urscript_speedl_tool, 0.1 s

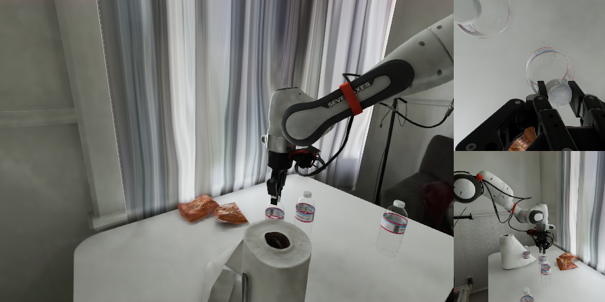R 166 359 635, 0 100 0, -50 0 -86, 28. Camera 547, 1 30 95, 100 -2 0

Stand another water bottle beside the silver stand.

speedl(in_tool([0.009, -0.001, -0.074, 0.00, 0.00, 0.00]), a=5)
rq_move(254)
